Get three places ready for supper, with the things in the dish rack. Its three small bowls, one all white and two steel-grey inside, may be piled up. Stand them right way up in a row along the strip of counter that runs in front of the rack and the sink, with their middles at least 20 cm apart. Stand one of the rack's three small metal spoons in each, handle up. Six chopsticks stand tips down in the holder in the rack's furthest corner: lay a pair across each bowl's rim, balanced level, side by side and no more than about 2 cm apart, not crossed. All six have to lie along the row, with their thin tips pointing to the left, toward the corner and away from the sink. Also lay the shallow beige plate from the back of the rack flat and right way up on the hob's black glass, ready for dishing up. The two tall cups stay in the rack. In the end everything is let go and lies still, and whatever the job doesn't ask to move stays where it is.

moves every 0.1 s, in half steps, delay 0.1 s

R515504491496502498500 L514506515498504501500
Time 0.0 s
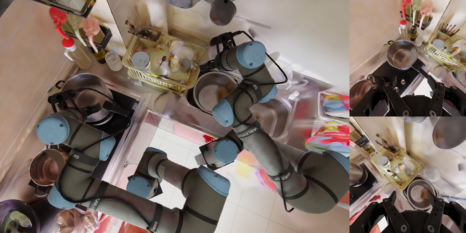C575 R541695359482588544593500538087 L408695307483587546593499536088

R533506480495506496500 L529512529497508499500
R570514458489512490500 L563526562493518500500
R598518441485516486500 L584536585490524499500
R622526424478522483500 L605546607488532500500
R628522418478524483500 L608550613488532500500
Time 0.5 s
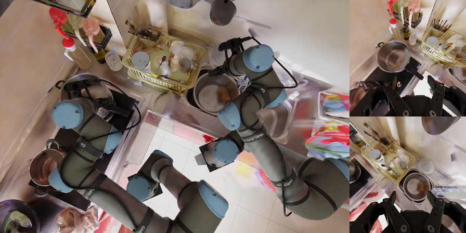C575 R557698349493593536596496529087 L423701321489590543597501522088

R629522413478528483500 L611552615489532502500
R627520409476528484500 L610552613489532502500
R623518402476532487500 L609554614490532499500
R621518399474536488500 L607556615488532500500
R615516393476544491500 L605560616488532500500
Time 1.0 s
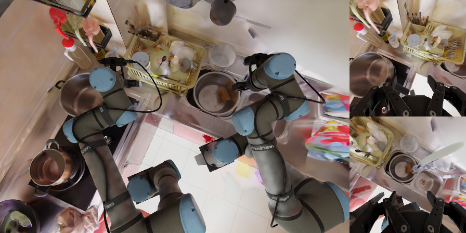C575 R586703328511598517599488507087 L448713347500593536600502496088

R613514390474548492500 L604562615488532500500
R611510386475560497500 L601564614490532499500
R609510387474568499500 L601566614488532500500
R611514398480580505500 L597566610489530502500
R610518408484584508500 L593564607489528502500
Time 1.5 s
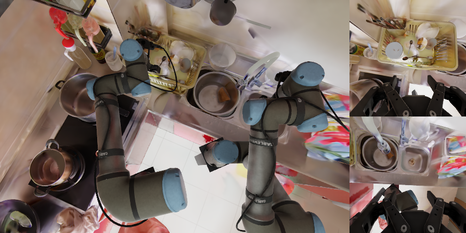C575 R612706302515598490591483463087 L471728373507596526596501471088

R620524420492586510500 L568550578493522500500
R626530426495586508500 L549536557496516500500
R630538426501578506500 L523516523497506499500
R627542424505572504500 L512506512
R621546418505564501500
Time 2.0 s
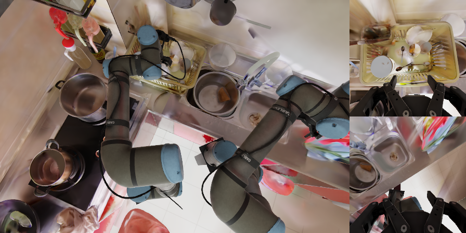C575 R640714284499599483551486415087 L481735385510597522592500461088

R616550414507560500500
R606554401506554499500
R596556393508550498500
R587556385507546496500
R580558381507544496500
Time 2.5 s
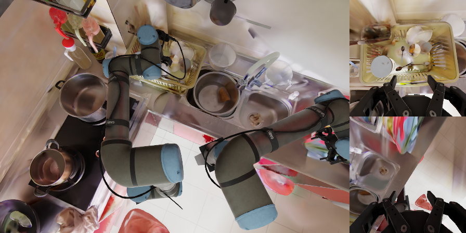C575 R664726262494599490509491401087 L481735385510597522592500461088

R575558377507544496500
R574560376505542497500
R568556380504540495500
R562554386504536495500
R544540415504528495500
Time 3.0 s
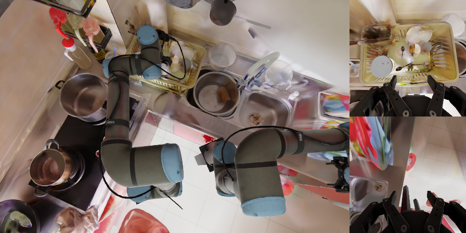C575 R680739234495600496477495403087 L481735385510597522592500461088

R532528441503520498500
R515512475502508499500
R507504489
hold
hold
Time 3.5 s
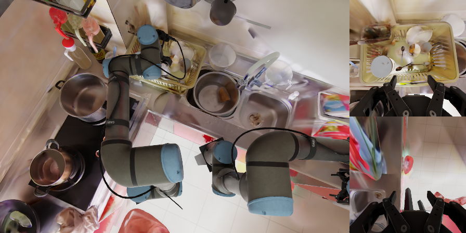C575 R684743227496600498469497405087 L481735385510597522592500461088

hold
L489508504497506507500
L480516510494512513500
L455534522484526528470
L439546530479536538470
L424554537474544546460
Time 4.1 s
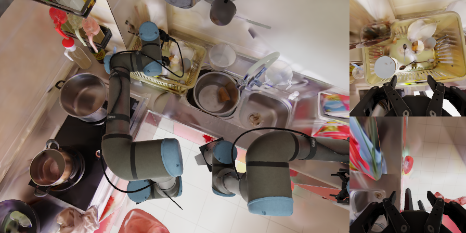C575 R684743227496600498469497405087 L474740388497599513585509449071

L424554537475544548460
L443542530480532536471
L461530521485522525481
L484512508493510511500
L493504504499506505500
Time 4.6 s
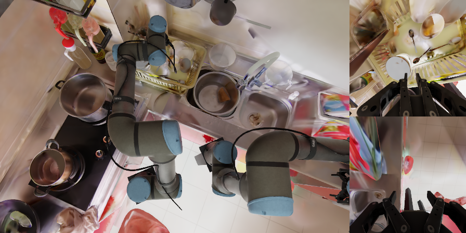C575 R684743227496600498469497405087 L462749394473596502567520428028

hold
hold
hold
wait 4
L496520500497498499500
L491540501494498501500
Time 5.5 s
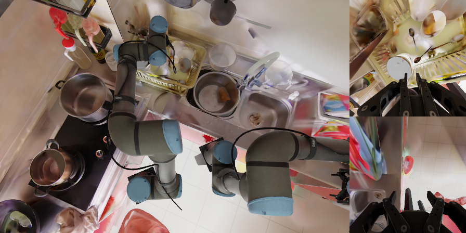C575 R684743227496600498469497405087 L462749394473596503566520428028

L487556501493498500500
L486558499494500501500
L486550499
L488542500
L493524500
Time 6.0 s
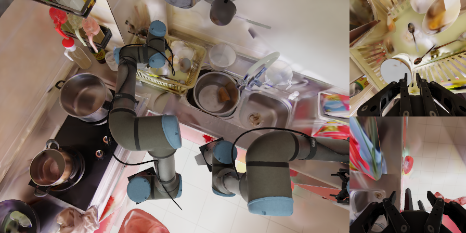C575 R684743227496600498469497405087 L459760394473596499567518428028

L497512499
L500504500500500500472
L498504501500500500472
L498504501500500500473
L500502500499500498488
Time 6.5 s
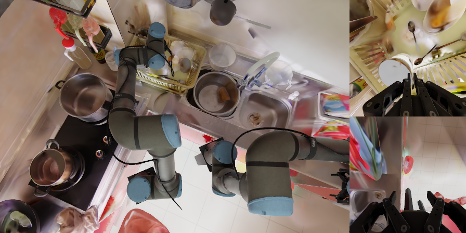C575 R684743227496600498469497405087 L459761394473596499567518428005

L500502500499500498495
L500502500500500500495
L500502500500500500495
hold
hold
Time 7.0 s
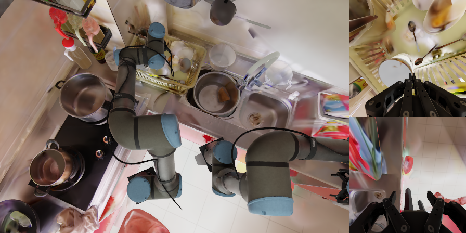C575 R684743227496600498469497405087 L459761394473596499567518428005

hold
hold
L500484500
L500466500
L505444497
L510432497
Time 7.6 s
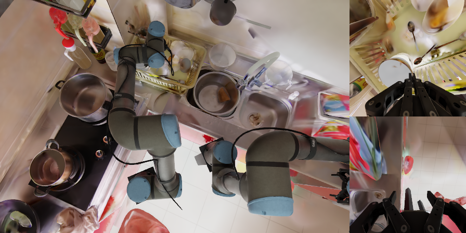C575 R684743227496600498469497405087 L459757394474596498567517427005

L537438480507502500495
L560448468511504498495
L591454442513508499495
L603452431513508499495
L611458412512508500495
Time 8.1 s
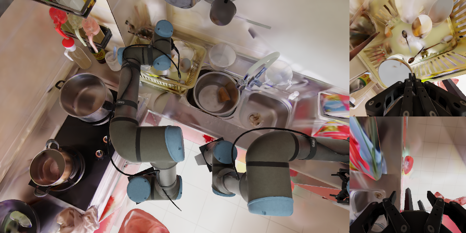C575 R684743227496600498469497405087 L474746385474597505564521426005

L607464410509506499495
L603476403507506500495
L599480401505506501495
L595488394504506502495
L594492392501506502495
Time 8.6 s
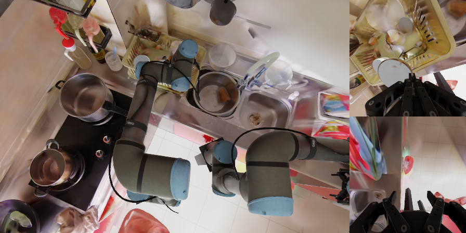C575 R684743227496600498469497405087 L498741362475596511560525424005

L592498389501506502495
L589500388
L589506388501506502495
L590510390501506502495
L593522395499506503495
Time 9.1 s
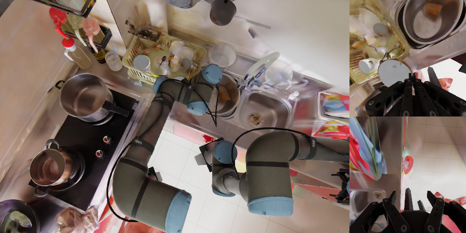C575 R684743227496600498469497405087 L519743337474596512556525421005

L593530399499506503495
L596544407500506500495
L596554412500508500495
L599570424499506498495
L599578431499508498495
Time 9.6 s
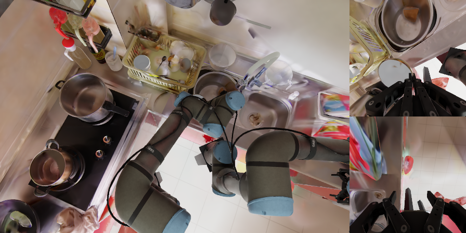C575 R684743227496600498469497405087 L541754315474596512552524418005

L596590442498506497495
L593596449499508498495
L586600460499506498495
L583598467498508497495
L561574477498504497495
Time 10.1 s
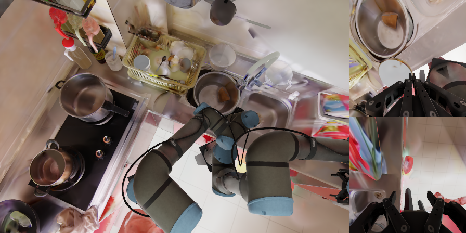C575 R684743227496600498469497405087 L562776304477596512547522415005

L544552483
L520520495
L511506498
L502496503
L501496502
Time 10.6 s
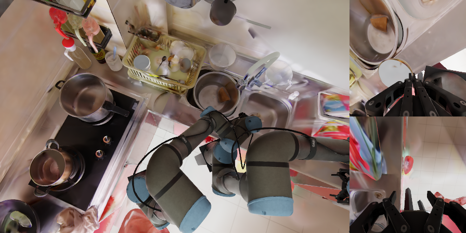C575 R684743227496600498469497405087 L567782302477597512547521414005

L501496502
L501496502
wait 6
L502514499499502498495
L502530499496500498495
L501538497
L499534498
L499526498
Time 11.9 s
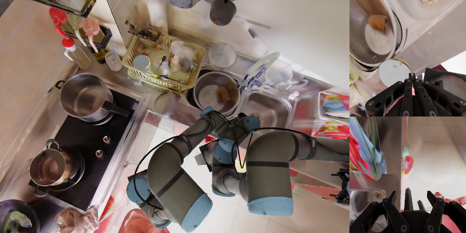C575 R684743227496600498469497405087 L568787302479597511547520414005

L498522497
L498514497
L498510497
L499506498498500501519
L499506498498500501519
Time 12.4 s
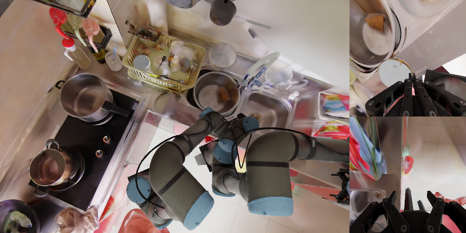C575 R684743227496600498469497405087 L568789302479597511547520414005

L499504498498500501519
L499504498498500501509
hold
hold
hold
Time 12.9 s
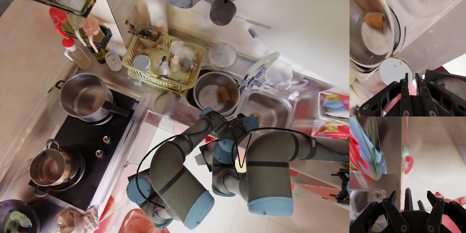C575 R684743227496600498469497405087 L567790302478597510547519414024

hold
L503482498
L509462495
L501442502
L490434511503500498500
L454428540504498495500
L428424560506498494500
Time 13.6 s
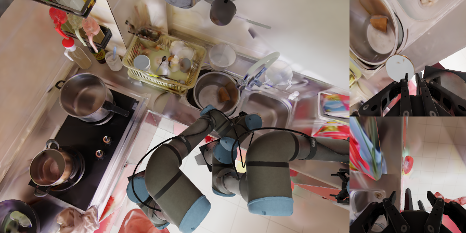C575 R684743227496600498469497405087 L566778304479597511547520414024

L400422579505496492500
L396422584505494492500
L391424594504490491500
L392430596503490489500
L392438600501488486500
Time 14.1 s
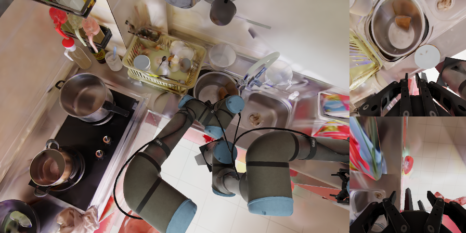C575 R684743227496600498469497405087 L542761324485598513554519418024

L393442605500486484500
L396452610499480482500
L395456612499478482500
L394468615498478480500
L392476615497480479500
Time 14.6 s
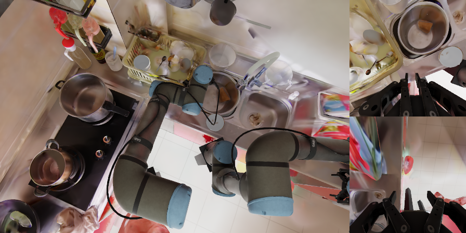C575 R684743227496600498469497405087 L518750349497599510567510426024

L387488610498482480500
L385492607500482481500
L378502604503486482500
L376506600506488480500
L372516594510492482500
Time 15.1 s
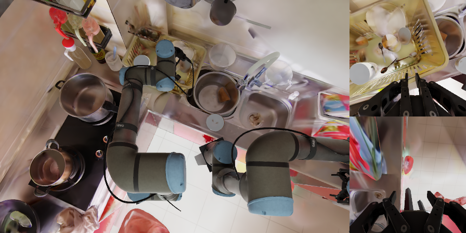C575 R684743227496600498469497405087 L491749374512599511576498436024

L370520590513492483500
L374526581512494486500
L378528576512496486500
L409524555510500489500
L437518538509500492500
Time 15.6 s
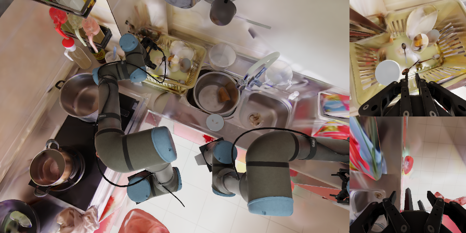C575 R684743227496600498469497405087 L463755392523595521579495439024

L473506517
L488502507
hold
hold
L502514503
L504526507
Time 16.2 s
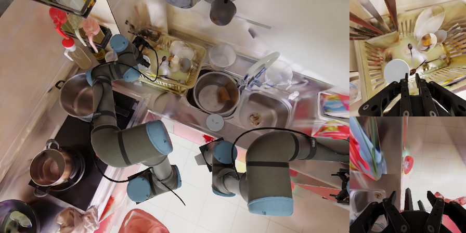C575 R684743227496600498469497405087 L459756394524594523579495438024

L506544513502500499500
L507552515
L508550514
L509540511
L509530506
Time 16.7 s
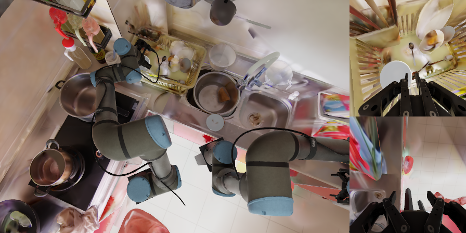C575 R684743227496600498469497405087 L461766397525594524579495438024

L508526505
L504516502
L503508501
L500502500503500501476
L500500500503500501476
